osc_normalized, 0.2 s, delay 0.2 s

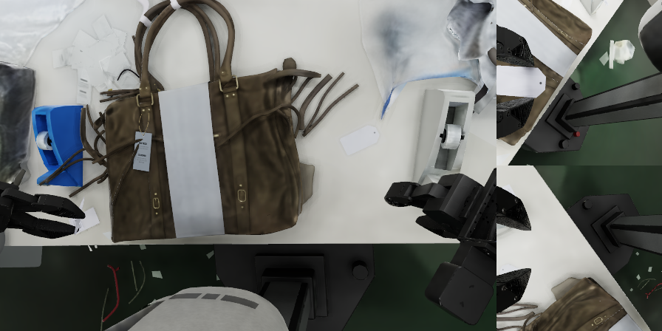R 185 -305 220, -16 37 -92, 62 76 20, 52. L 181 320 224, -37 -67 -65, -67 68 -32, 41. Camera 303 -213 850, -4 25 -97, -8 -97 -25

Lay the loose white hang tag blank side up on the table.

[-0.061, -0.225, -0.127, -0.172, -0.135, 0.267, -0.15, -0.043, 0.315, -0.090, 0.209, -0.156, -0.082, 0.23]
